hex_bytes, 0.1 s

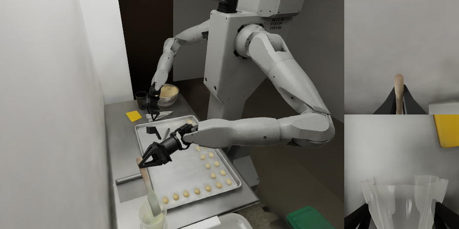R -150 861 1193, -16 98 -7, -39 1 92, 71. L -107 539 461, -80 17 -57, -41 53 74, 7. Camera 883, 0 58 82, 100 0 0

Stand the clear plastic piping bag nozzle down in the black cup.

81C7F27F38038087E76A17F085B79B7A084C888FFF
